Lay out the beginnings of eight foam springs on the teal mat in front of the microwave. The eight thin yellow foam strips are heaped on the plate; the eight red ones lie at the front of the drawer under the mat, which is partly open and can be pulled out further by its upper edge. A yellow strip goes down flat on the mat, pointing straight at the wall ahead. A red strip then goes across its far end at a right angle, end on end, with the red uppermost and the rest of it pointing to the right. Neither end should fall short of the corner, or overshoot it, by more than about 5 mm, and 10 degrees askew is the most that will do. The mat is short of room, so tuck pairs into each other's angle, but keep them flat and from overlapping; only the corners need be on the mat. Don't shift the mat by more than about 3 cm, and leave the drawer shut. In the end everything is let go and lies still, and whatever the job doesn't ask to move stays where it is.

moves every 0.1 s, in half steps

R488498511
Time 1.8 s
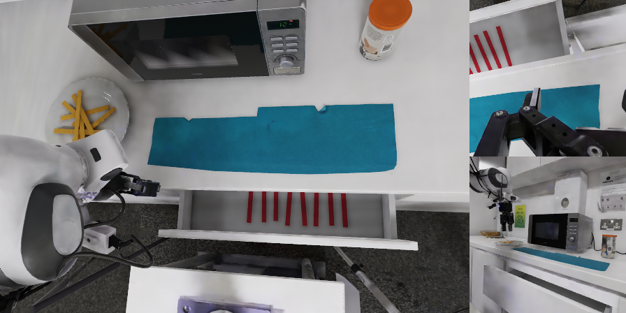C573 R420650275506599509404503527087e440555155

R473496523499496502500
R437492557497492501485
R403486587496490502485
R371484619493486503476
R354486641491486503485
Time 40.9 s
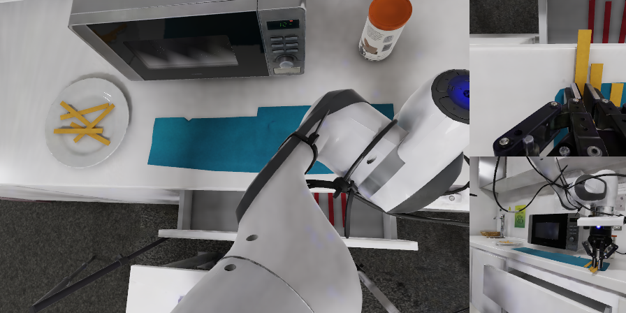C573 R544675282500600495400500506011e468558208

R513498525510498499490
R511494524510498499490
R512496522510498499490
R510496521509498501490
R510496518507498500490
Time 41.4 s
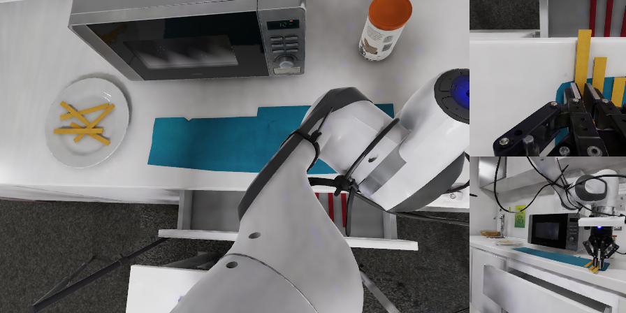C573 R545674284500600498400500506011e468558209

R510500511
R506502506
R503504502
hold
hold
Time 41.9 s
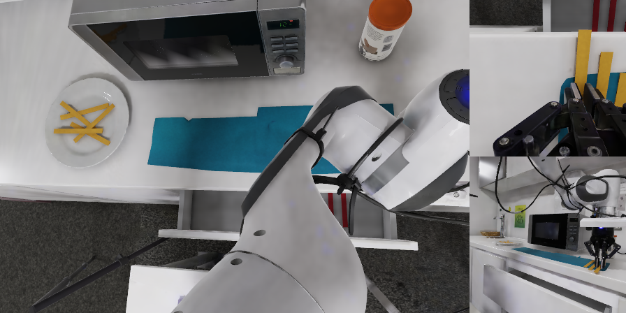C573 R546674285500600500400500505011e469558209

hold
hold
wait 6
R498498499500500500514
R498498499500500500513
R498498499500500500513
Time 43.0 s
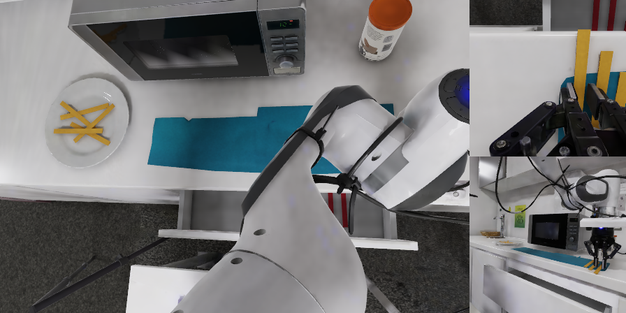C573 R546674285500600500400500505022e469558209

R498498499500500500505
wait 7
R491482499500498500500
R486464500500496500500
R442444505500480500500
R400428507499464502500
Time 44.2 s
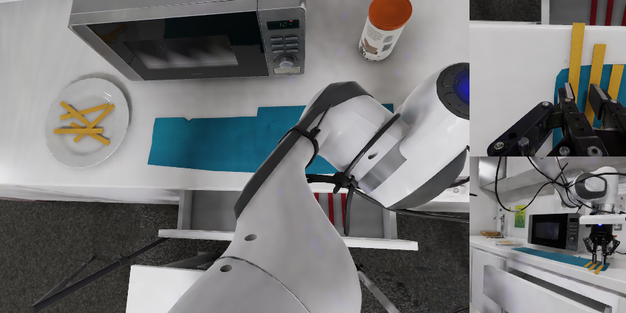C573 R545671287500600501400500503024e468558208

R349438510497454501500
R314452508496452500500
R295474501494450498500
R291490496495450497500
R295498494495448497500
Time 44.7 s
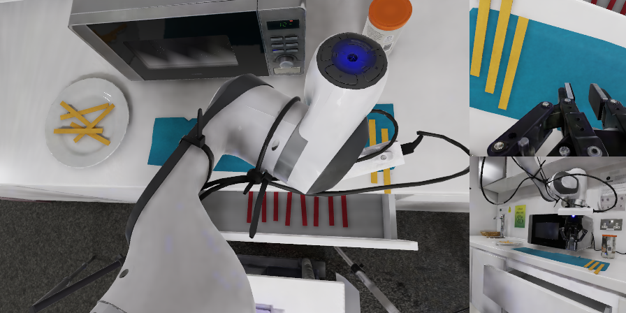C573 R509662295498600502404499471024e456552197

R302502494496446495500
R309502498496446495500
R312502500499446494500
R313502506499446494500
R314502508500446496500
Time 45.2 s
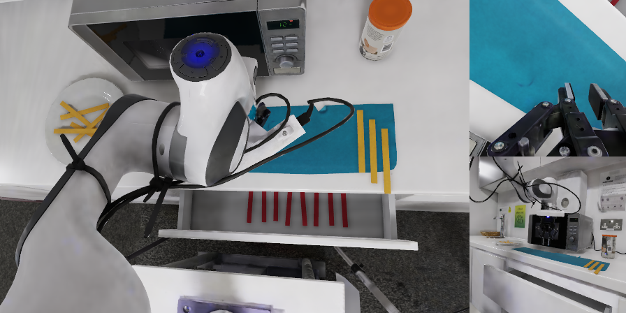C573 R470662298499600500419499441024e447551191

R314502511499446497500
R313502513501448498500
R313502517500448500500
R312502522502448501500
R310502530501448503500
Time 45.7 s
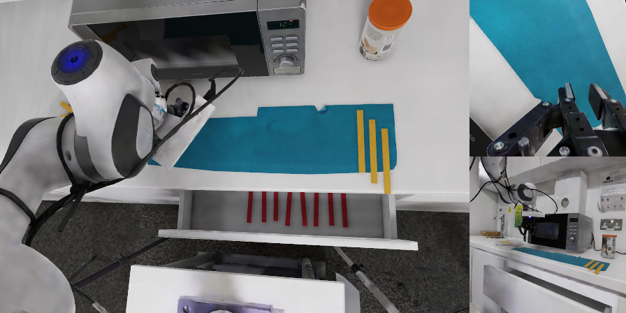C573 R433662301501600500443501418024e443551191

R307504537501448503500
R305508543498448503500
R304512545496448502500
R308514547494450501500
R309516548496452500500
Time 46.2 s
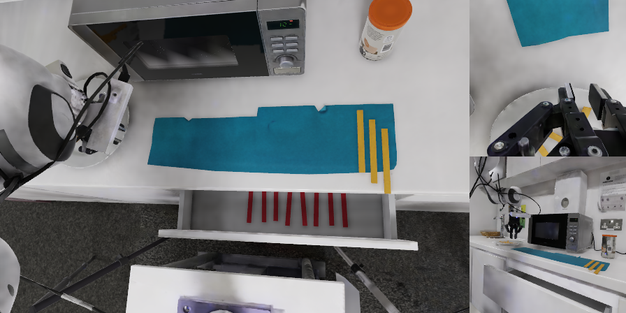C573 R399661305499600502470502405024e439553198

R318522547495454497500
R322530547496456495500
R354540542494470494500
R385550538494484494500
R432552532494496494500
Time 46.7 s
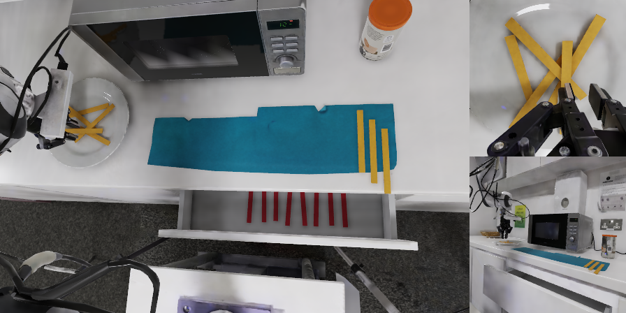C573 R365665310497600501495501400024e433559216

R465550525494500494500
R488534518497502493500
R497520515500504493500
R501510510500504493500
R500506507500504493500
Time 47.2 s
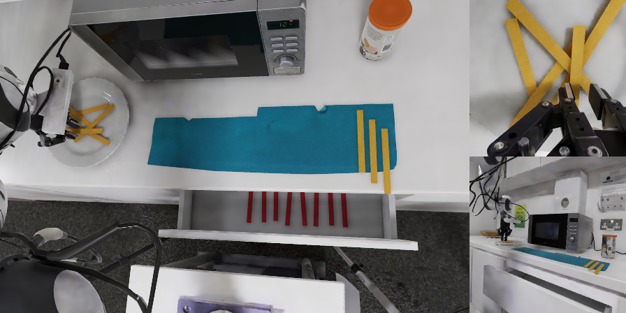C573 R362669312497600500495499400024e431563222

R501508506500502493500
R501510506500502493500
R501510503500502493500
R501508503
R501504503
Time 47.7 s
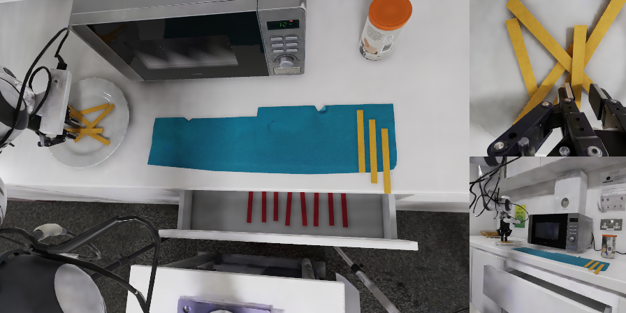C573 R362670312500600500495500400024e431563223

R502500504
R503498502
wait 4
R501504498
R502510501
R502514501
